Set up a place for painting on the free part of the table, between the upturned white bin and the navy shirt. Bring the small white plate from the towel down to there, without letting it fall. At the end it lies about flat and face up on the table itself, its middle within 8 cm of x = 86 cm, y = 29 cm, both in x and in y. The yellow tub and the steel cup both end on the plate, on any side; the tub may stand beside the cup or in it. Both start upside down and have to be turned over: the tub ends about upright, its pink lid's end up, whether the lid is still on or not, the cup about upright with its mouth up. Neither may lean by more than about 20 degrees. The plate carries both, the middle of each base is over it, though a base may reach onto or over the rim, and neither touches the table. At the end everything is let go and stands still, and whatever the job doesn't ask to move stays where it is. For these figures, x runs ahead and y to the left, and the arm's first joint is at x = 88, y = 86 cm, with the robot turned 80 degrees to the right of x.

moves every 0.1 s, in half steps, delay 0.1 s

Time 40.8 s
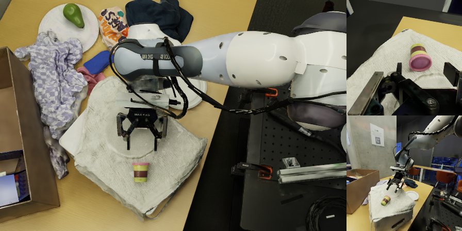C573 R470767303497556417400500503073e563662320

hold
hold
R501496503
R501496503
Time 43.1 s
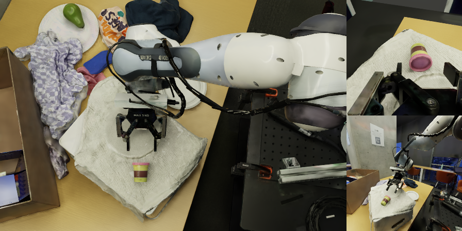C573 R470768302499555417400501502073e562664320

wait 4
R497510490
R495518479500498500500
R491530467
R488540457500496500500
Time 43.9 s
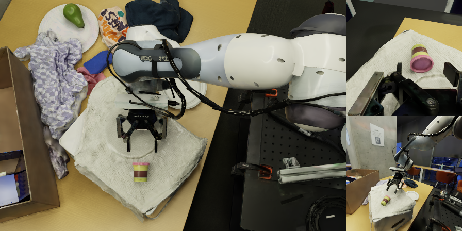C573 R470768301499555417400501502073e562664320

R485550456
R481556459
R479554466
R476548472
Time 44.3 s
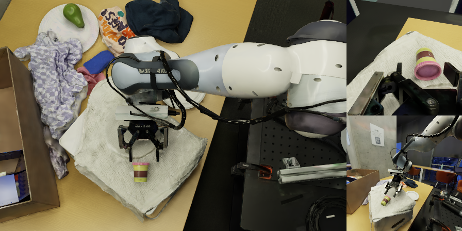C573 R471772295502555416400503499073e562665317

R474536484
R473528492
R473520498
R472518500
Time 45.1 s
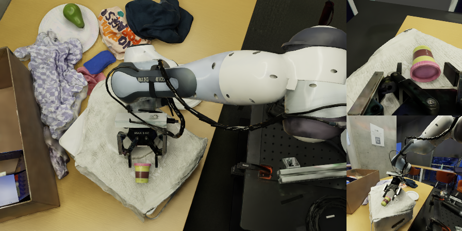C573 R470776292501556417400502500073e561668316

R490508503499500502460
R494502504499500502460
R497496503500500500460
R500494500500500500460
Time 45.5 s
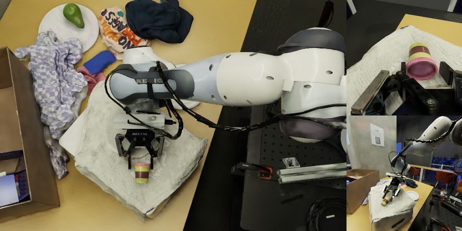C573 R468778292501555417400501500056e560670317

R503494499500500500460
R505496498498500499460
R505496498499500497460
R505496498499500497460
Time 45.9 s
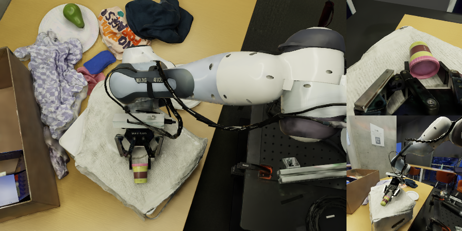C573 R468778292500555417400501500051e560670317

R504496500
R504496500
R504496500
R504496500
R504484500501498503490
R506470500502496505490
R508456512508494512490
R512444524512490519490
R524446550520484527490
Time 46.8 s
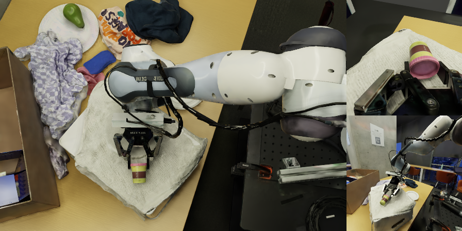C573 R467774293499556417400497499051e561667317

R533452570526482533490
R540462586531482537490
R542468593534482541490
R538480568527484530490
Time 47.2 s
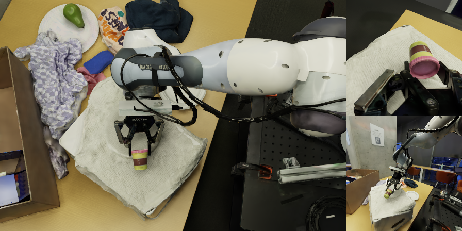C573 R468767304495564423402481490051e564660317

R541484567527484530490
R540486571531484531490
R534492558527486525490
R537492565529486526490
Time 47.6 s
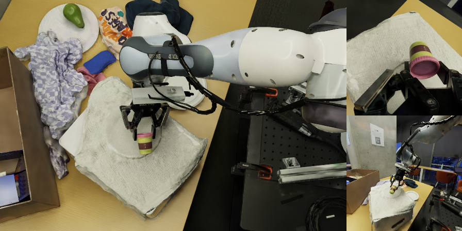C573 R471765313491570429406470483051e568653317

R537494576532486527490
R534498564529488524490
R536498569532486523490
R537500576536484524490
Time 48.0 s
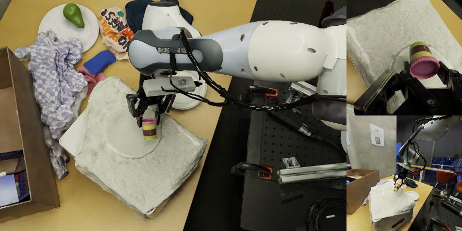C573 R474765324485577439412462473051e572648316

R535500567533486521490
R536500574535484522490
R538500581539482521490
R535500567534484517490
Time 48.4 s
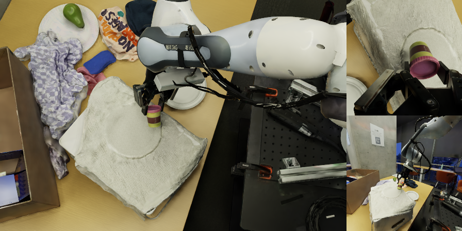C573 R476766334480583448417458464051e574645316

R535498571536484518490
R537498578540482517490
R533498566533484515490
R535500571537482514490
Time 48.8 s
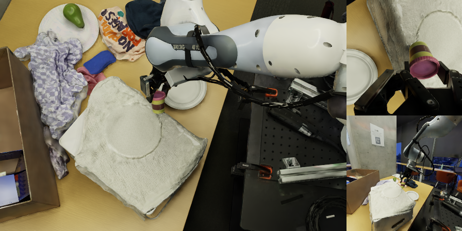C573 R479768345476589461423458453051e576643315

R535502577542480514490
R530500563536484512490
R532510563539482510490
R530520567545478511490
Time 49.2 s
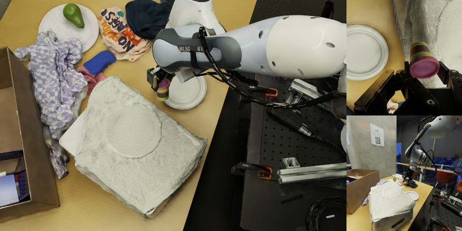C573 R482770356472593475429463441051e577642314

R532536574550474508490
R530550573553474507490
R526562572553472507490
R521572570555472508490
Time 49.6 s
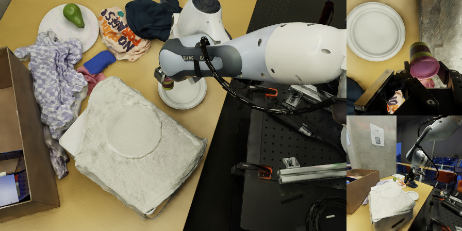C573 R486775365470595491436473428051e576643312

R518578565551474506490
R515582561548474503490
R511588551538480502490
R503588544529482502490
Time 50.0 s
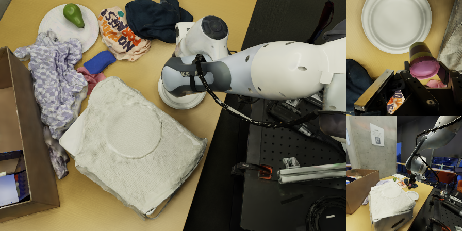C573 R489787372468594508445489417051e571649311

R492570538521488501490
R487560534518490503490
R484550530516492504490
R484544524514492503490
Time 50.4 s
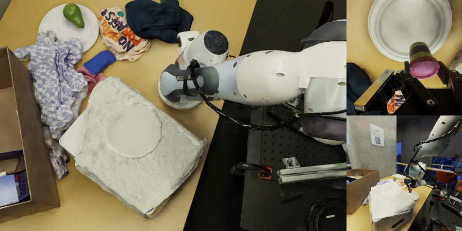C573 R491799374467593514449495414051e566658313

R485538522512492502490
R487526523512494502490
R490522522512494502490
R490518522512496502490
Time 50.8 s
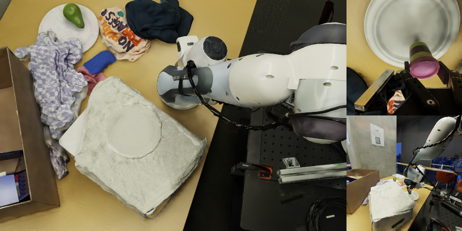C573 R490805374467593514450495414051e563662314

R492516521513496501490
R492516521513496501490
R494516521513494501490
R494518521512494502490
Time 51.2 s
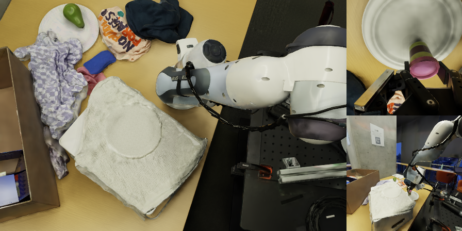C573 R490807374467593515450496414051e562665315

R494512521510494502490
R493506523510496502490
R494500521511496500490
R497500520511496500490
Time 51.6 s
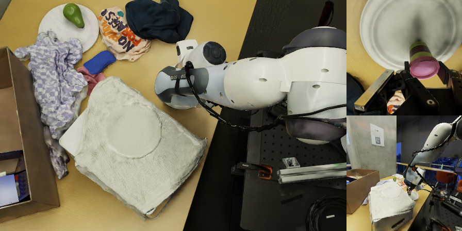C573 R489809374466593515450496413051e561666315

R497500518511496500490
R497500518511496500490
R498500516509496499490
R498500512
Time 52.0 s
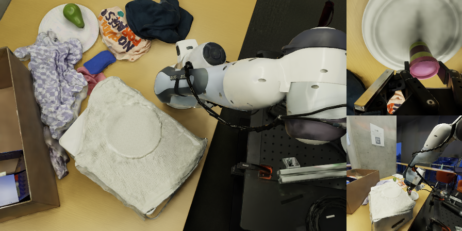C573 R489809376466592518452499413051e561667315

R499500508
hold
hold
hold
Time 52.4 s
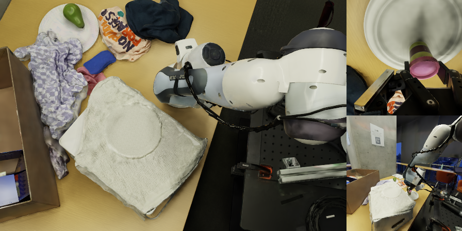C573 R489809377466592519452500412051e561668315

hold
hold
R501502498500500500517
R501500498500500500517
R501500498500500500517
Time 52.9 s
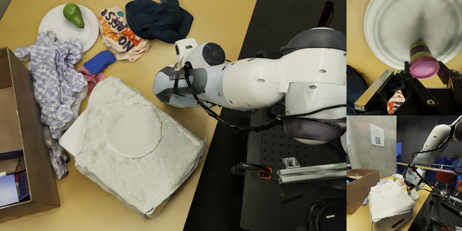C573 R489809377466592519452501412055e561668315

R501500498500500500512
hold
hold
hold
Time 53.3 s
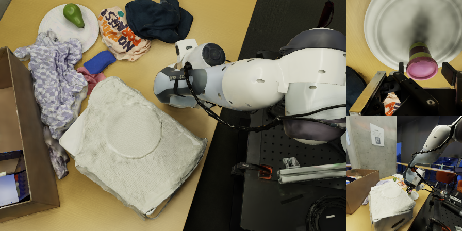C573 R489810377466592519452501412068e561668315

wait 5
R501478498498500499500
R501460498
R509432499493500497500
R522410500486500492500
R553398496475498486500
R583396489465496480500
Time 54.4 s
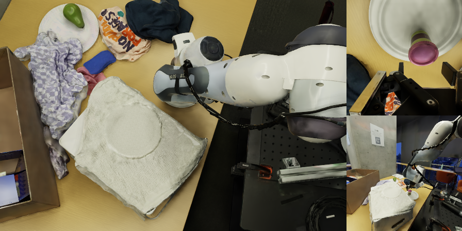C573 R487802380466592519454501411068e563663315

R612402487455494472500
R632408486451492466500
R640414485450492462505
R641418483454494459505
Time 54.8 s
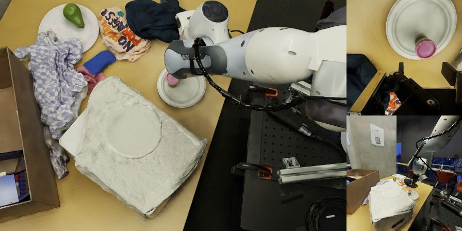C573 R497789382475597501459490409068e570650317

R637430481459494457509
R632442484464496454505
R607462483472498462500
R606474491475500458500
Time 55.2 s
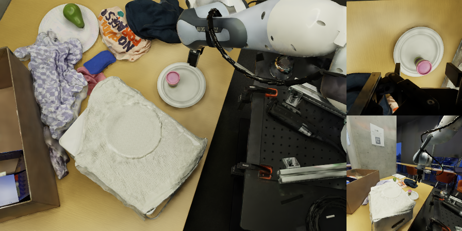C573 R512778383492598483463481409078e577642321

R610482499477498453500
R592486501481500459500
R598490512484502453508
R607494517484502447508
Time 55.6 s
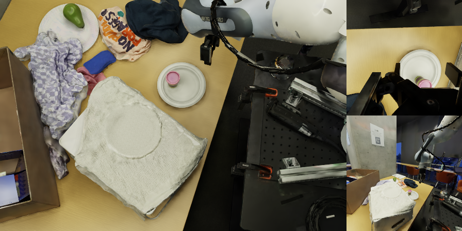C573 R525776383508596472463476410079e577642325

R592498516488502453506
R597498522489502449500
R603496522490502443500
R613492524489504434500
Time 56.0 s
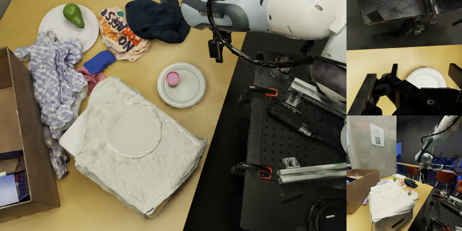C573 R536776384525590465462476411085e574646328

R616492527490504430500
R616490531493506429500
R614490532495506428500
R612486532496506426500
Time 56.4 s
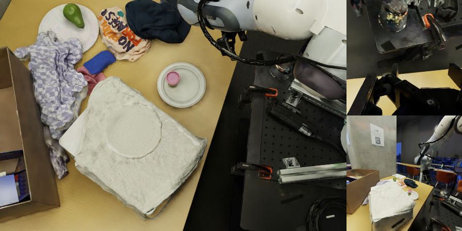C573 R548776386544580460458479412085e570653331

R605484529497506428500
R583482525499506440500
R571484516501506447500
R562482511502508449500
